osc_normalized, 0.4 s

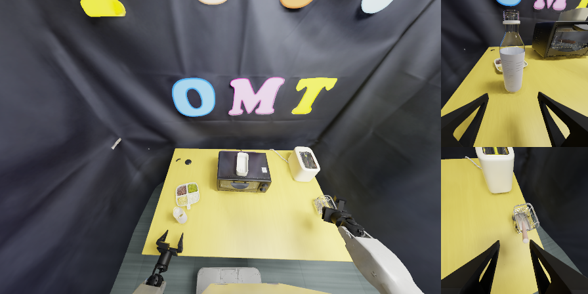R 406 -530 191, 61 -31 -73, -32 -94 12, 54. L 321 322 78, 96 -17 -20, -17 -99 0, 89. Base. Camera 161 59 995, 66 0 -75, 0 -100 0

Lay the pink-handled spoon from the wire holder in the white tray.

[-0.032, -0.093, -0.001, -0.032, 0.058, -0.011, -0.22, 0.000, 0.000, 0.000, 0.000, 0.000, 0.000, -1.00, 0.000, 0.000, 0.000]
